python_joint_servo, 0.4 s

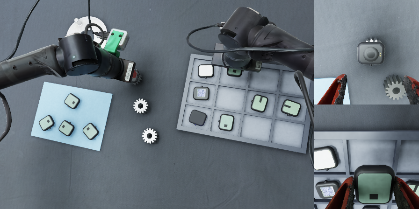R joints 28 146 -94 -11 -81 65, 505 -248 84, 0 1 -100, -20 -98 -1, 37. L joints -30 170 -97 18 81 -58, 502 35 107, 13 -4 -99, -28 -96 0, 58. Camera 298 -215 852, 15 21 -97, 0 -98 -21
right.servo_j([0.496, 2.546, -1.640, -0.193, -1.417, 1.133])
right.gripper.move(0.037)
left.servo_j([-0.527, 2.970, -1.693, 0.323, 1.422, -1.018])
left.gripper.move(0.058)

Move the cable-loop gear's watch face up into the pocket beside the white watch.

right.servo_j([0.485, 2.550, -1.649, -0.203, -1.412, 1.130])
right.gripper.move(0.024)
left.servo_j([-0.513, 2.976, -1.710, 0.336, 1.414, -1.010])
left.gripper.move(0.060)
